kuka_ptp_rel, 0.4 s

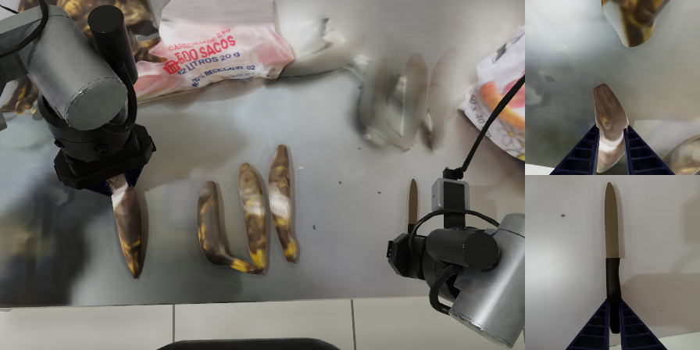R joints -3 -90 -3 -146 -75 82 -24, 255 -312 20, 27 -3 -96, -15 -99 -1, 12. L joints -97 54 -83 -88 111 82 12, 358 107 23, -17 -7 -98, 39 -92 0, 26. Camera 154 9 856, 25 -12 -96, -3 -99 11

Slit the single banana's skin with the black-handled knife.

R: PTP_REL {A1 -1.20, A2 -3.23, A3 -18.79, A4 2.15, A5 -17.96, A6 8.73, A7 -1.74}
R: GRIP(0.0)
L: GRIP(22.8)
